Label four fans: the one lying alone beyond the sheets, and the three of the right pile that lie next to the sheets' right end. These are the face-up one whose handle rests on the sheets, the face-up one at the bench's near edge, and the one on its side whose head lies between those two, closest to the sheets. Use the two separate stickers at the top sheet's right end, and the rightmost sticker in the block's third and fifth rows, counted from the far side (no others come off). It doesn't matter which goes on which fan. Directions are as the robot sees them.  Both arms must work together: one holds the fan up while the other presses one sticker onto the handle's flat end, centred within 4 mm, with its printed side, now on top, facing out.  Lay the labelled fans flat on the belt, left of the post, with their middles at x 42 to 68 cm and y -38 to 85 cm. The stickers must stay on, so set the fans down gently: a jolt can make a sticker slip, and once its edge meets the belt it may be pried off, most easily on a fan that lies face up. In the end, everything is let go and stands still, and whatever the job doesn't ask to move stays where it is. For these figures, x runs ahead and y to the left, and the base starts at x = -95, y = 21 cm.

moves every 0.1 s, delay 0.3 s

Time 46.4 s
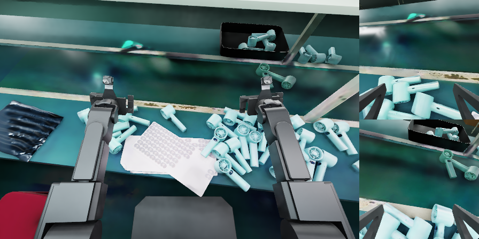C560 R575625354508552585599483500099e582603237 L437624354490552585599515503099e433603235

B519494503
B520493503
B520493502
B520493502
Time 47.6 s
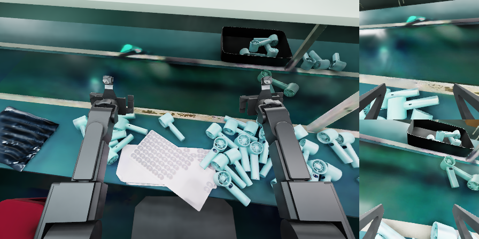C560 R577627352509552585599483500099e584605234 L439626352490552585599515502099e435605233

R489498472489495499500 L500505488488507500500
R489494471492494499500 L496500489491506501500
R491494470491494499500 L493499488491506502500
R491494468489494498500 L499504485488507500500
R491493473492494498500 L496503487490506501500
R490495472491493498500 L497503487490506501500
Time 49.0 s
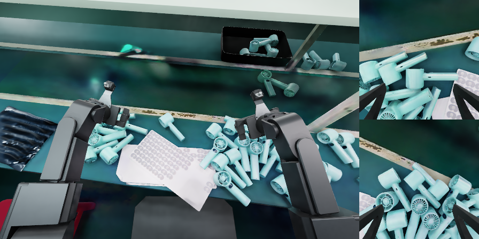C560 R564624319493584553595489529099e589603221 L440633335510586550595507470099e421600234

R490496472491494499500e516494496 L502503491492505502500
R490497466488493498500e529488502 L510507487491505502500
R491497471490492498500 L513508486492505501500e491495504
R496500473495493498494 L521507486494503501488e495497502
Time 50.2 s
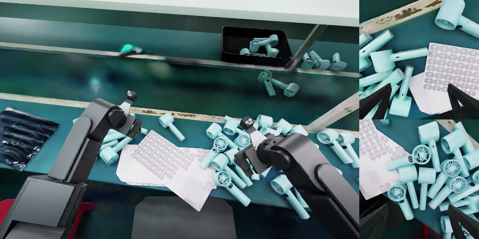C560 R555623289485595527585498553081e612590217 L457636320511597522589500455080e419599237

R509509474506491500486 L533508482496502501492e510504502
R511516459503491499492 L539509477495504501495e510504503
R509511472502494498500 L527507484497504501500
R508510476501495499486 L527504487498502500491
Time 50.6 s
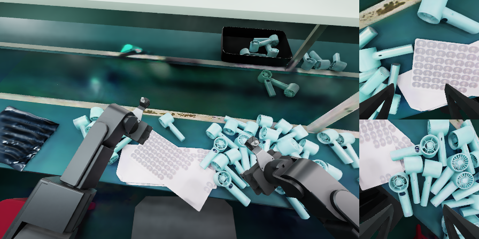C560 R557627279480592533579495561066e621582207 L466638314508598518588502453072e422600237

R507510478505493501486 L530506482496502501491
R512517466503492499493 L540509476495504500500e503498516
R512515474500495498500 L529507482496504501500
R508519486498498497500 L523504487498505503492
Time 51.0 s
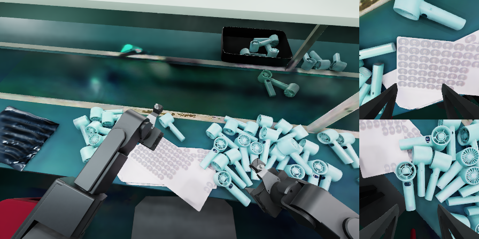C560 R559631269476589538573491568051e626573199 L476640309505599514587502450063e425601239

R503521496500498498500 L520503493498502503492
R501525496 L529506485496505503495
R501520498 L518506490498504504500
R498517501 L515508491498504504492
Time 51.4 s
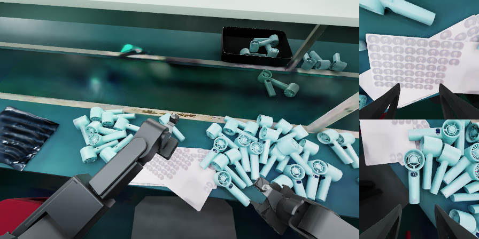C560 R561634262474588540568488572047e629567195 L487643301505600508586499449057e427601243

R495517504 L519512487496501504492
R495518505 L525513485496503504495e518493531
R497514503 L519508493498503503500
R499509500 L513513497499502502500
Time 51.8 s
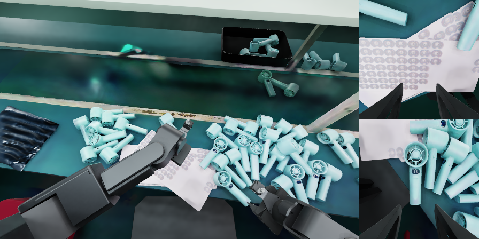C560 R561641261474588539567488573047e627569195 L499644295504600503583499445046e429598256

R500506500 L507519499
R499505501 L505521497498500503500e509497512
R499505500 L505518495498500503500e508495516
R499505500 L501511501500502503500
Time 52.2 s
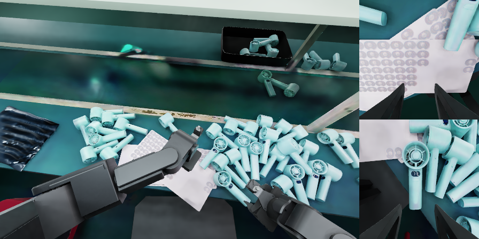C560 R560644262474588539567488573047e626572196 L506647292502600501582499443044e433596262

R499503500 L500508506
R500502500 L500509504
L499511503e503494513
L500511502e503493515
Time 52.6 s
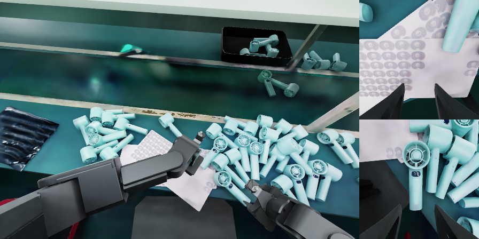C560 R559645262474589538567488573047e625573196 L507652289501600499581499442044e435596265

L496510506502501503500
L495511505501499503500
L495509503
L497506502e502496508
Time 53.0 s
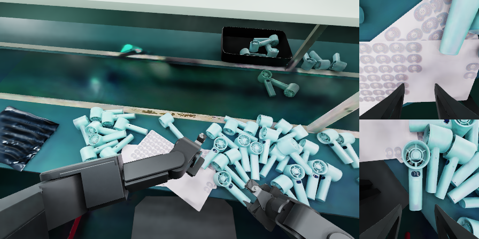C560 R560645262474589538567488573047e625573196 L509655289502600499581498441044e435594268

L499504502e502496508
L498503505
L497503505
L496502505
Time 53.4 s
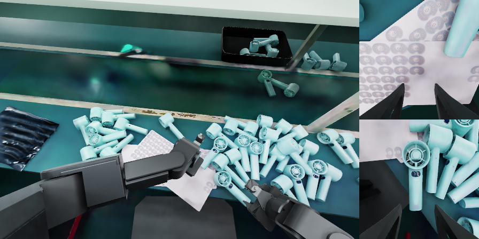C560 R559645262474589538567488573047e625573196 L508657289501600499582498443044e436594269

L498502504
L499501504
L499501502
hold
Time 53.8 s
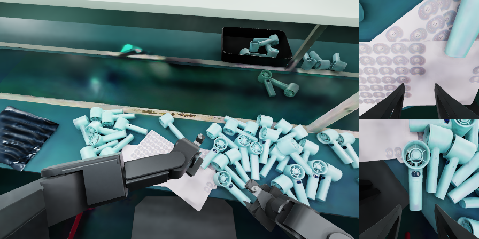C560 R559645262474589539567488573047e625573196 L508657289500600499581499442044e436593270

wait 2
L501507500
L502513500500499499500
L501513497
L501512495
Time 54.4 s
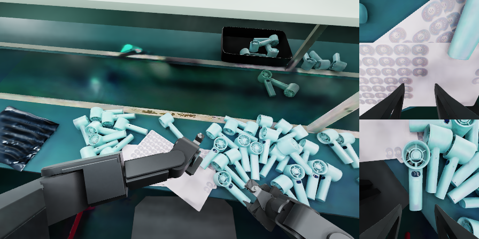C560 R559645262474589539567488573047e625573196 L507658290500600500582500442044e436593270

L501512494e504500503
L501513492e504499503
L499509494
L500505500
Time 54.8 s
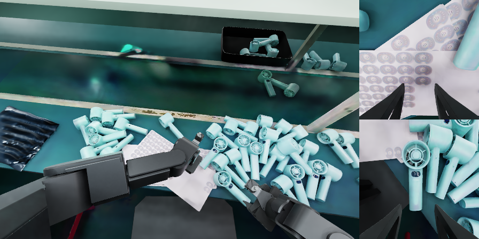C560 R559645262474589539567488573047e625573196 L508661292501600501582500443044e437593270

L502505500
L502505499
L501505497
L501505497
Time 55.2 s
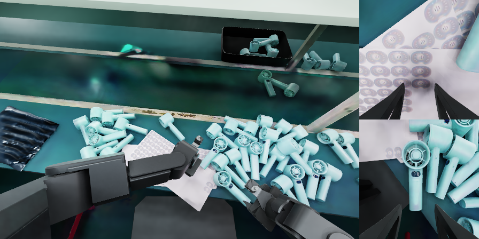C560 R559645262474589539567488573047e625573196 L507665291500600500582500443044e438593271

L501505496e502499504
L502504495e502499504
L501502497
L501502497
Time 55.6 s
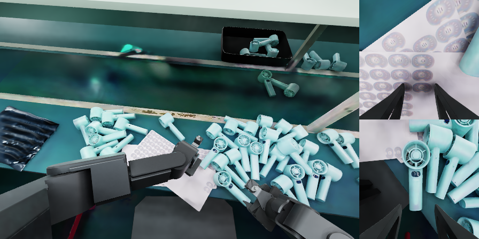C560 R559645262474589539567488573047e625573196 L507666291500600500582500443044e438593271

L501502497
L501502497
L501502497
L501502497
L500502497
L500502497
L501501497
L500501498
L500501498
L500501498
L501501498
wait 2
R496506504499499502500
R493512507498498503500
R495510508
R496509508499500501500
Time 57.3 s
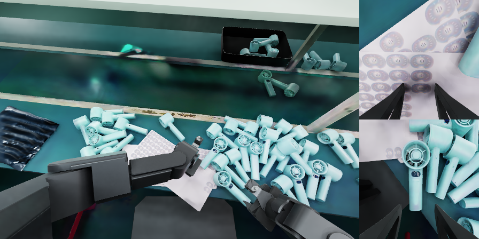C560 R559645262474589538567489573047e625573196 L507666291500600500582500443044e438593272

R494509505498499502500
R494509508498500502500
R497505507
R497505505499500502500
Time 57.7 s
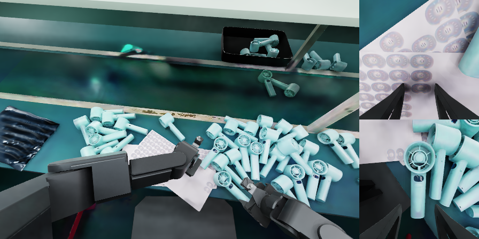C560 R557649264471589535566492575047e624576199 L508666291500600500582500443044e439593272

R497506503
R498506505498500501500
R496506505498500502500
R496505507499500502500
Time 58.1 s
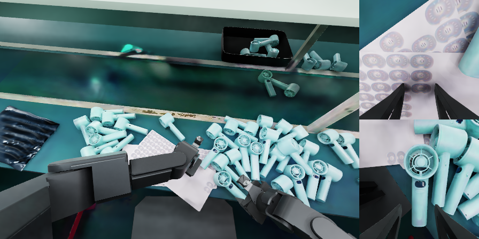C560 R555652265468589533566495575047e622578201 L508666291500600500582500443044e439593272

R498505504
R499502503
R499500502
R499499503
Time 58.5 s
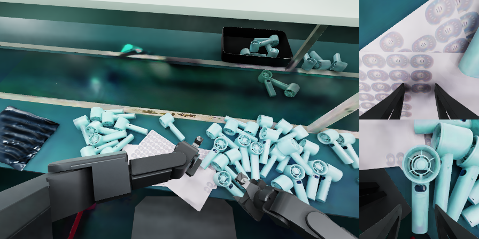C560 R554654266467589531566498575047e621580202 L508666291500600500582500443044e439593272

R499499503
R499499502
hold
hold
hold
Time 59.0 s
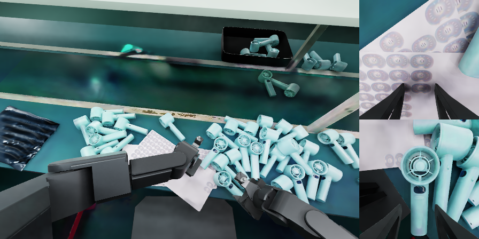C560 R554654267467589531566498575047e621580203 L508666291500600500582500443044e439593272

R498504502499500501500 L500500500500500500495
R497508503 L500500500500499500495
R498512504 L499501500500499500494
R498512502 L499501500499500500494
R498512502 L499501500499500500494
R498512503 L499501500500499500494
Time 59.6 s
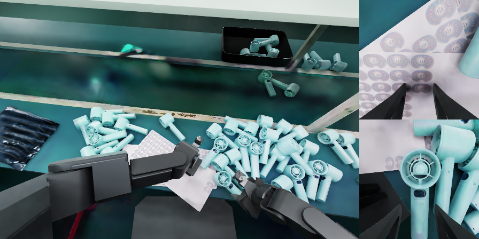C560 R553656268465589531566500575047e620581204 L508666291500600500583500443039e439593272

R498512503 L498494500500499500494
R498513503 L499488499500500500494
R500508501 L500475500501501499494
R502504500 L503465503503501498494e490488515
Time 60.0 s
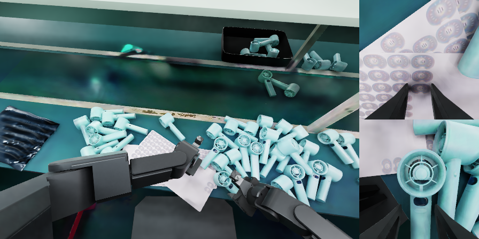C560 R551660269465589530566500575047e618584205 L508666291500600499582500443031e439593272

R503502499 L503462510509502495495e487486515
R503502499 L501464517514503494495
R503502499499500499460 L500469514517503493507
R502501500499500499460 L502472511518503492500
